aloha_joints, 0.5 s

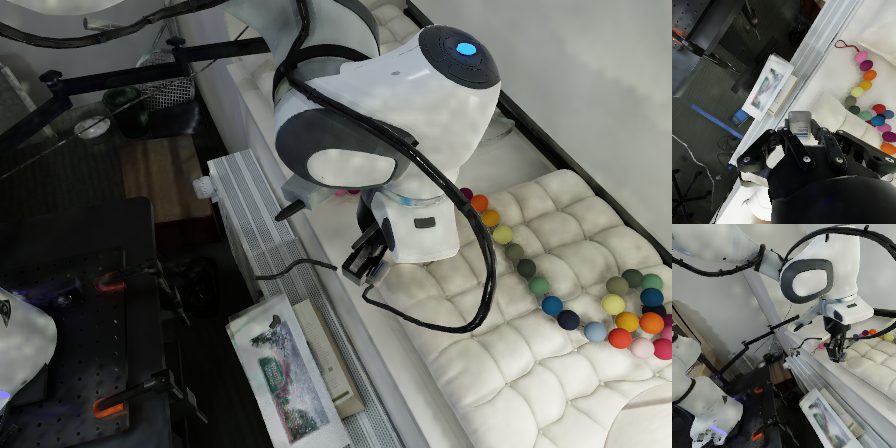R joints -7 13 -1 -124 5 130 36, 521 -58 337, -12 10 -99, 75 66 -3, 41. Camera 394 -369 897, 15 56 -81, 97 -26 0
[-0.124, 0.230, -0.016, -2.161, 0.091, 2.263, 0.637, 0.47]

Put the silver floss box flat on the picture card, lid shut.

[-0.143, 0.019, -0.016, -2.483, 0.055, 2.434, 0.383, 0.00]
